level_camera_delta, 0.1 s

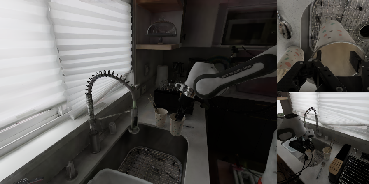R 219 420 657, -26 96 10, -32 1 -95, 51. Camera 558, 0 36 93, 100 0 0

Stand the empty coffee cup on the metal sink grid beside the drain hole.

R448523485500496502499
